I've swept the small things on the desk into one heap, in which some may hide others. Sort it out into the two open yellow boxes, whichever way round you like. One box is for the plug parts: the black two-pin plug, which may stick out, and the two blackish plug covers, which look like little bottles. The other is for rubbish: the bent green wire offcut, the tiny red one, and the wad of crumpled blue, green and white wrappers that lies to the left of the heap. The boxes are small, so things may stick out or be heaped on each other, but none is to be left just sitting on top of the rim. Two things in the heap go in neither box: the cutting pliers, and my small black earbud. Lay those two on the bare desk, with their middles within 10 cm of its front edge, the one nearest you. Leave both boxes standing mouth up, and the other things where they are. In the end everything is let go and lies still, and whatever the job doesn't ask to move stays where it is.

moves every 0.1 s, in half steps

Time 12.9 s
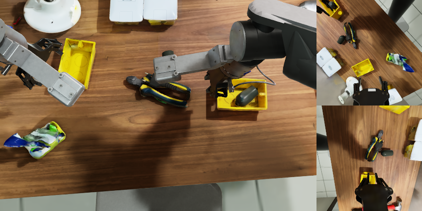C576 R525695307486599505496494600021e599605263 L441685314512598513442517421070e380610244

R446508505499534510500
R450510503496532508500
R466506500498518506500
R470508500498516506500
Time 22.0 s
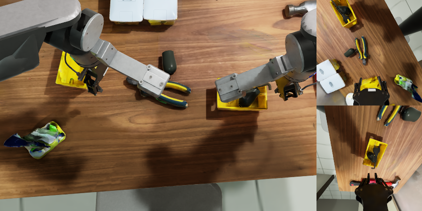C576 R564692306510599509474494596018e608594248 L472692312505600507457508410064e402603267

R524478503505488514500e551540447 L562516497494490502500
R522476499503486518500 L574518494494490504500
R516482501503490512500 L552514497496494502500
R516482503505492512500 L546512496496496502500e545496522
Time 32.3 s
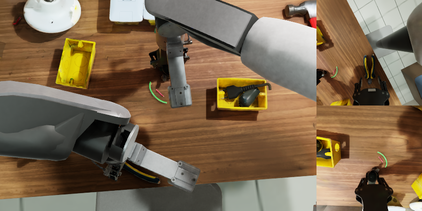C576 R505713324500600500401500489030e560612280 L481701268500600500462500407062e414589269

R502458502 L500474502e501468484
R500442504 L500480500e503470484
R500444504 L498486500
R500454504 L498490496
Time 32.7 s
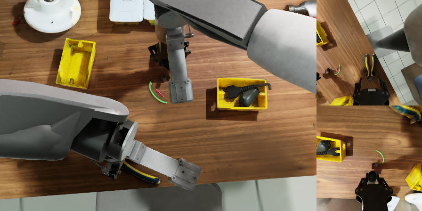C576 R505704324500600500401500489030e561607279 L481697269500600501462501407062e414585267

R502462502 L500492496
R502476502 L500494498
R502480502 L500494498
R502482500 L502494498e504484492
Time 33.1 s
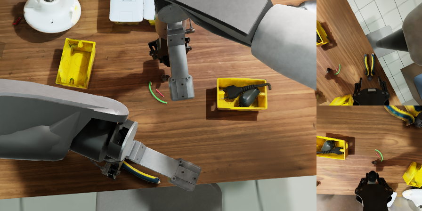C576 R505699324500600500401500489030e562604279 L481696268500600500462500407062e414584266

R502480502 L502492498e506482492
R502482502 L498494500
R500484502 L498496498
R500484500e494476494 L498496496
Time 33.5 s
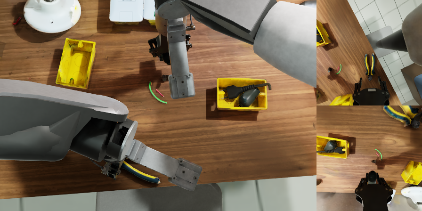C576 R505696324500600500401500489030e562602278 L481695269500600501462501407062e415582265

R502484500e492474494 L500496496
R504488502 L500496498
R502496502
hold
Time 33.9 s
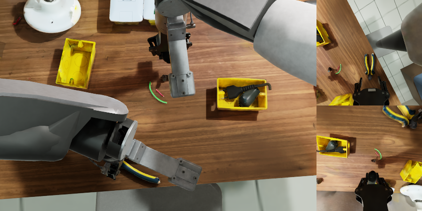C576 R505694324500600500401500489030e561599278 L480695269499600501462500407062e415581265

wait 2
R525500487500502500490
R547500475500504500490
R565498470500506498490
R566498466500506500490
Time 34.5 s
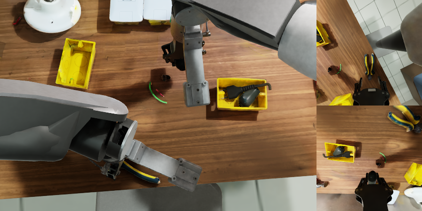C576 R513695319500600500400500491030e570597275 L481694268500600500462500407062e415581265

R566498466502506500490
R568498464500508500490 L507502514500504498460
R566498464500508500490 L514502529502510496460
R568498466500506500490 L514502541504510496461
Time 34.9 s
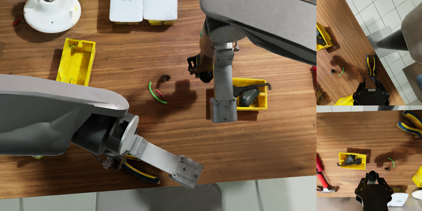C576 R527695312500600500400500496030e583594269 L483694272502600501458502409026e415581265

R541498478 L507502526502506498480
R541498478500504500490 L512504535502508498491
R555500471502506500490 L521504555504516496500
R568502466500508500490e572514456 L526504567504518494500e505522518
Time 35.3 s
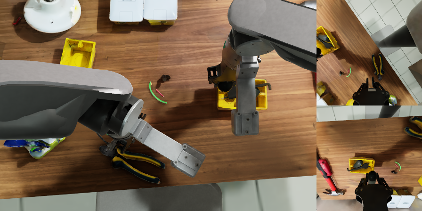C576 R537695307501600500400501499030e592594264 L486694281506600503449506414012e417581266

R547516473e555526471 L526506567504518494500e501532520
R525530483 L532508564502516492500
R517538485 L530508565502516492500
R512524491 L514508539502510496500
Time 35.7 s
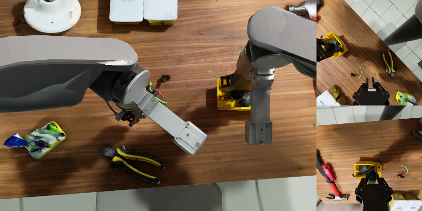C576 R542700304500600500400500500030e598598261 L492695293512599504439510421012e419585270

R506516494 L510510532502506498500e501526514
R500514498 L514512533502510498500e501530516
R502516498e508518500 L518510535502510496500
R502514498e508518500 L514508529502508496500
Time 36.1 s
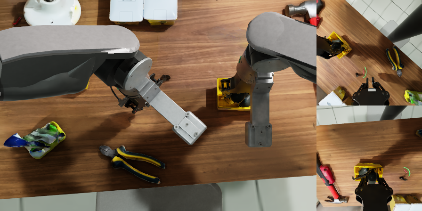C576 R543703303501600500400501500030e599600261 L495696299514599505434513426012e419589272

R500508500 L511508523502506498500
R500504502 L507508516
R500502502502502500514 L505508512500502500500e498520508
R500500502502502500508 L505508512500504498500e496522508
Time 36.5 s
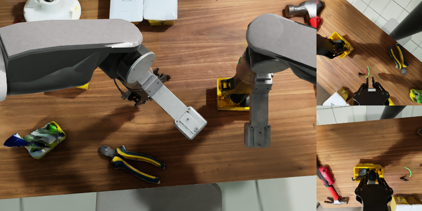C576 R543704303501600500400501501034e599601261 L496697303515599506431515429012e420591273

R500500500500500500506 L509506512
L507506514500502498500
L507506514502504500500
L505506510
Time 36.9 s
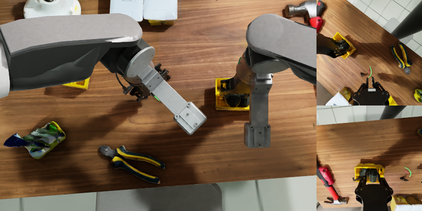C576 R543703303500600500400500501038e599601261 L497698305517598506430516430012e420593274

L502506504
L500504500
L500504498
L500504500e496510502
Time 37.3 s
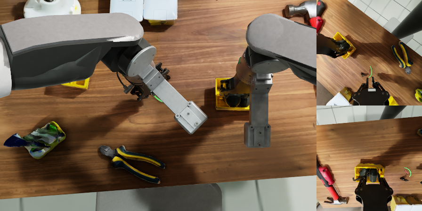C576 R543703303501600500400501501038e599601261 L498698306516598506430516430012e421593274

hold
hold
hold
hold
R500496500 L496512500495502514500
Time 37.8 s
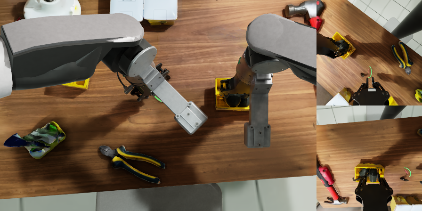C576 R543703303501600500400501501038e599601261 L497699306514599505430514430012e422594275

R500492500 L494524498490504529500
R500490500 L500540498491504525500
R500490500 L502550500495502514500
R498490500 L498554496496500508500
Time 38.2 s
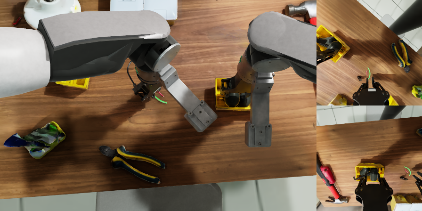C576 R543702303501600500400501501038e599601261 L497706306501600500428501431012e431597278

R498488500 L498554496e505546514
R498488500 L498546498e497544512
R498488500 L502538494
R498490498 L502522498
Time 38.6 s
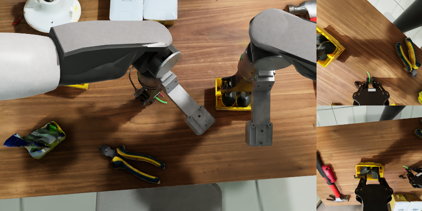C576 R543700304501600500400501501038e599600260 L497714306500600500428500431012e432603280

R500490498 L502514498
R500488498 L500508498500500500488
R498488500 L500508498500502500489
R498488500 L498506496
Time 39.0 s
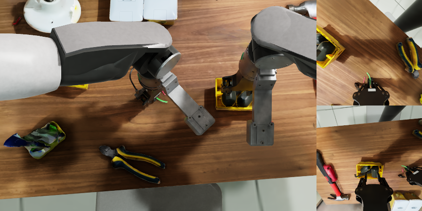C576 R543698304501600500400501501038e600599260 L497715306501600500428500431003e432604281

R498490500 L498504498
R498490500 L498482498
R498488498 L500460496
R500490498 L502440500e479478491
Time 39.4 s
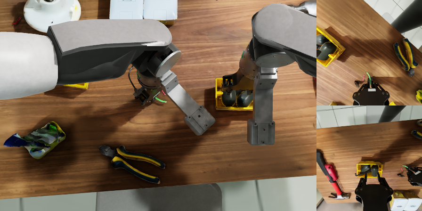C576 R543697304501600500400501501038e600598260 L496710305500600499427499431003e431602280

R500492500 L502440502e479478491
R498494500 L504448502
R498494500 L502458500
R498496500 L502472502
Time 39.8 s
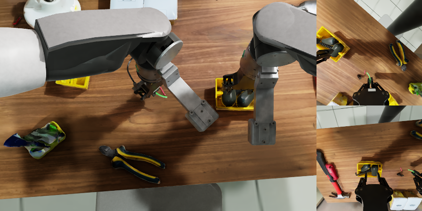C576 R543696303501600500400501501038e600598259 L497701305500600500428500431003e429598278

R498496500 L502478500
R500494498 L502478500
R500494500e496488496 L502478500
R498496500e496488498 L502480500
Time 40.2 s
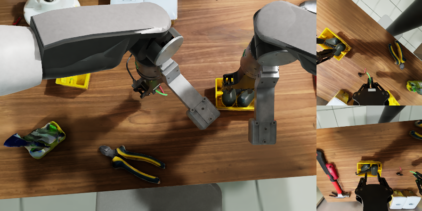C576 R543695304500600500400500501038e600597259 L497698306500600500428500431003e429596278

L502482498e506476492
R500498498 L502482498e508474492
L498484502
L500488500
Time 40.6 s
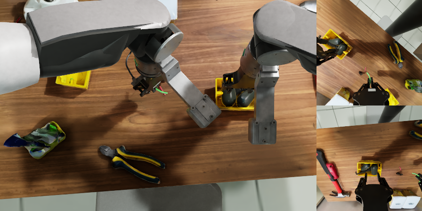C576 R543695304500600500400500501038e599596259 L497695306500600500428500431003e429593276

L500494498
L500498498
L502498496
hold
hold
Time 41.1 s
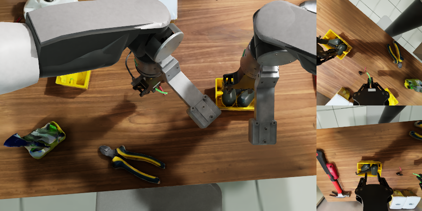C576 R543695303501600500400501501038e599596260 L497695305500600500428500431003e428592276

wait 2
R476500507500504500494 L476500509500508500498
R453502517500508500494 L451500517500516500498
R437502523502508500500 L429500526502518500498
R433502524502506500500 L425500526500520500498
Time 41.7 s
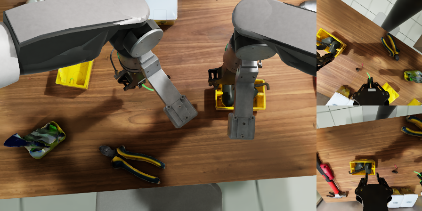C576 R535695306500600500400500506032e593596264 L489694308501600500420501439003e424591275

R431502524500506500500 L425500526500520502498
R431504524500508500500 L426502530500518502498
R431506526500508500500 L426500530500518500498
R431506524500508500500e430496530 L424500530500518500498
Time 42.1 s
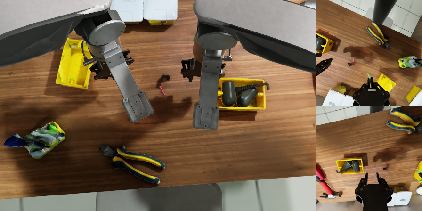C576 R520695311500600500401500512032e581596271 L474694313500600500411500455003e415592271

R455504516e451488517 L449500521502510500498
R463506516502504498500 L451500521502510500498e467514488
R455510520502508500500 L439500523500518500498e461520486
R441514519500508500500 L427502526500518498498
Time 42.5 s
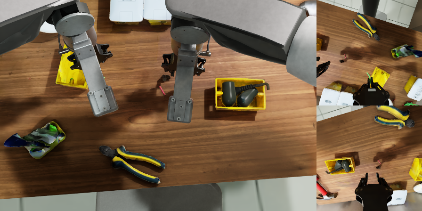C576 R511697314500600500401500516032e571596275 L462694317500600500406500467003e408594269

R463508512 L455504516500510498498
R472508509 L455516516500510500498
R474508509500504500500e468498506 L449526519500516500498
R474508507e468496504 L447526515498512500498
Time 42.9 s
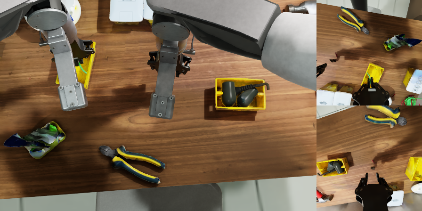C576 R504699315500600499402500519032e564598277 L453697321500600501403500477003e405596267

R490502509 L470532508e482536501
R498500506 L488538505e486538505
L496540498
L496530500
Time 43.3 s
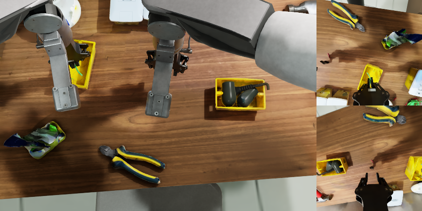C576 R503699316500600500402500519032e562597277 L451703322500600500402500479003e403602268

L496524500
L496518500
L496516500
L496518502
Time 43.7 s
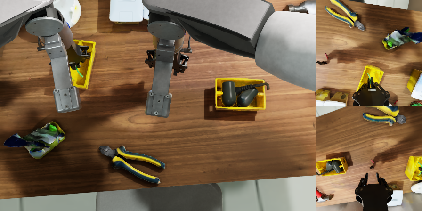C576 R503699316500600500402500519032e562597277 L451706322500600500402500478003e403603268

L496520500e496520502
L498520498e494522502
L498514500
L496508500500498500514
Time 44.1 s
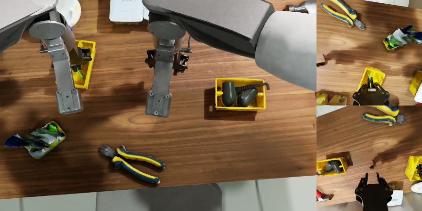C576 R503699316500600500402500519032e562597277 L451708322500600500402500478004e403606269

L496504502500500500511
L496502500500500500508
hold
hold
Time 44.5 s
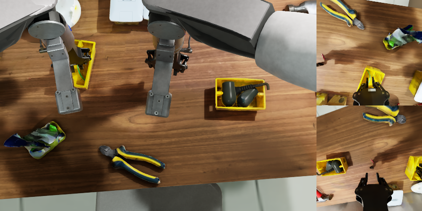C576 R503699316500600500402500519032e562597277 L450708322500600500402500478013e402606269

hold
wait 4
R500528500 L500494500
R500554502 L500488500
R502564498 L500482500
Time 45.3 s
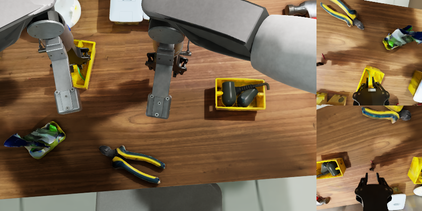C576 R503705317500600500402500519032e562601278 L450708322500600500402500478013e402606268

R500558498 L502480502
R500546498e505542510 L502480502
R500538498e508540508 L500480500
R496520496498502502495 L500480500
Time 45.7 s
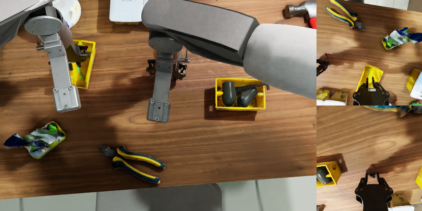C576 R503714317501600500402501519032e561608279 L450704322500600500402500478013e402604268

R498508498500502502495 L500482500
R500500500500502502469 L502482500
R500500498500500500471 L502480500
R500498500500500500478 L500480500
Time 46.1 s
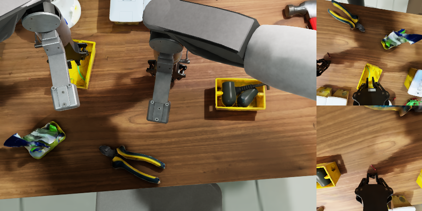C576 R503715317500600500402500519023e561608280 L450702322500600500402500478013e401603267

R500498498500500500478 L500480500
R500478498500500500478 L500480500
R500456500 L502480500
R498440504 L500482500e506480498
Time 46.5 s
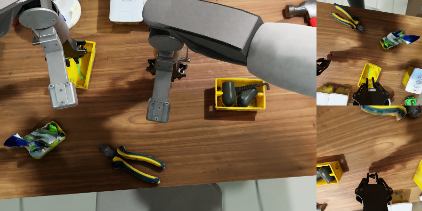C576 R504711316501600500402501519023e562606279 L450699322500600500402500478013e401602267

R498442504 L500486500e506480498
R498452504 L500490500
R498460504 L502492500
R500476502 L502494498
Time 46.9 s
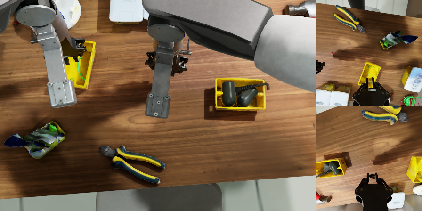C576 R503701317500600500402500519023e564601278 L450696322501600500403501478013e402599266

R500480502 L500494498
R500480500 L500494498
R498478502e492474492 L500494500
R500482500e490472493 L500494498
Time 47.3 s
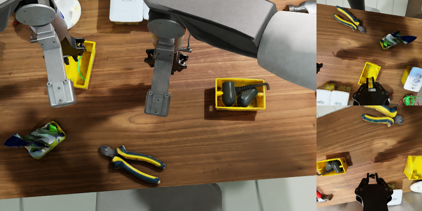C576 R503698316500600500402500519023e564598277 L450696322500600500402500478013e402599266

R504484504 L500494498
R502484502 L500494500
R500484500 L500494500
R500490500 L500494500
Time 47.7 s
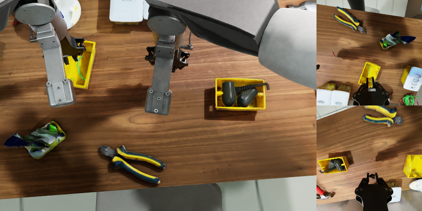C576 R503695317500600500402500519023e563596276 L450695322500600500402500478013e402599266

R498494500 L500496500
Re494490498
Re494490498
hold
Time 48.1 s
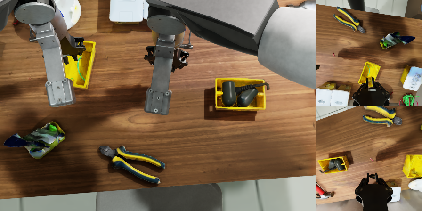C576 R503695317500600500402500519023e563594276 L450695322500600500402500478013e402598266

hold
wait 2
R519500481 L524500493500496498500
R536500460 L549502487502492496500
R551500449 L565502484502492494500
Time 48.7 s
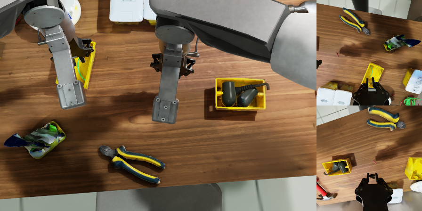C576 R507695311500600500402500519023e567592274 L456695320502600501403502474013e403598267

R553498447 L569500482502492492500
R553498447 L571502482502492494500
R534498466 L547504487500496496500
R534498466 L547504487500496494500
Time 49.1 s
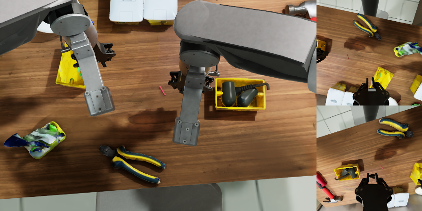C576 R516695302500600500402500519023e577589269 L467695318505600502405506469013e407598269

R544500456 L557504485502490494500
R553500445e568506468 L573502480502492494500
R534498464e551512479 L549502485502496496500
R530498462 L547504487502494494500
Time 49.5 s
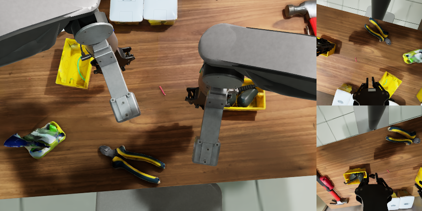C576 R524695294500600500402500519023e587589264 L478695316509600504407509463013e411597271

R540500454 L559506485502490494500e527494513
R551500445 L573506480500492492500e535496516
R534498464e547514471 L545504486
R534500464e550520469 L542506490502496496500
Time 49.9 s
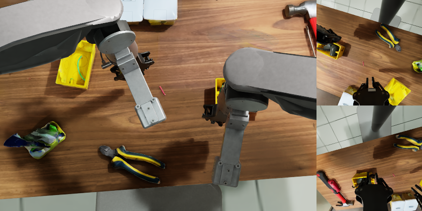C576 R532695286501600500402501519023e596589259 L488696313512599504410513459013e415597273

R540504454 L553510487502492494500
R549506441 L563510481500492494500
R532502462 L541508486
R523524475e531534482 L532508490500498496500
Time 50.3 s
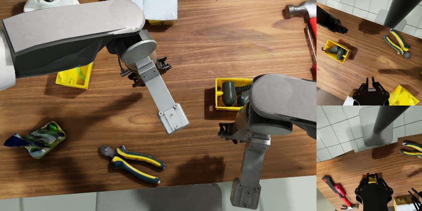C576 R540696277500600501402500519023e605593251 L498697311515599506412516454013e420598276

R523546479e530548490 L530508492500496496500
R516548469 L528506493
R507542480 L516504497
R502540492 L506502502e496510502
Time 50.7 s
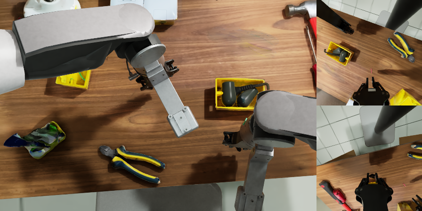C576 R543703274500600501402500519023e609599250 L501698309516599506413516453013e422599277

R502538496e505538510
R502532496e508542506
R498526496
R500516498
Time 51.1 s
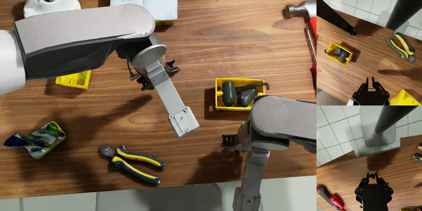C576 R543710274500600500402500519023e609605252 L502698309516599506413517453013e422600277

R500514500
R498514500
R500516498e502522502
R500516500e504524500
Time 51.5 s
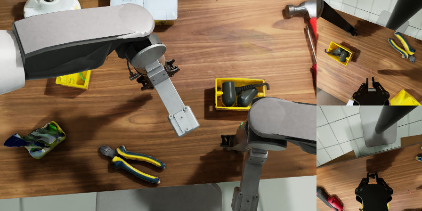C576 R543712274500600501402500519023e609607252 L502698309516599506413517453013e422600277

R500514498
R500508498500500500514
R500502500500500500513
R500500500500500500511
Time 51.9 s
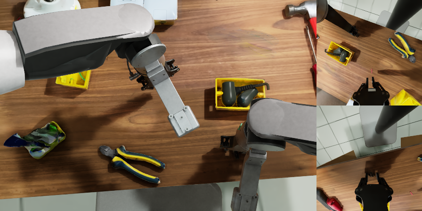C576 R543714274501600500402500519033e610609253 L502698310516599506413517453013e422600277

hold
hold
hold
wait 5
R500492500 L498512500495498514500
